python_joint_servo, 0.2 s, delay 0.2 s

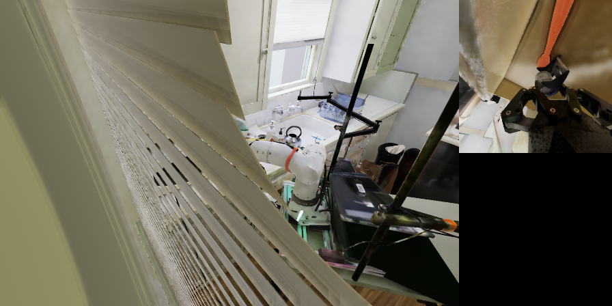R joints -14 92 -3 -122 56 220 32, 121 -276 -297, -29 -53 -80, 96 -13 -25, 54. Camera 178 866 938, 20 -81 -56, -97 -24 0
arm.servo_j([-0.249, 1.598, -0.052, -2.125, 0.986, 3.845, 0.563])
arm.gripper.move(0.054)

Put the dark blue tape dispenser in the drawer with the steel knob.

arm.servo_j([-0.246, 1.587, -0.053, -2.128, 0.994, 3.835, 0.554])
arm.gripper.move(0.015)
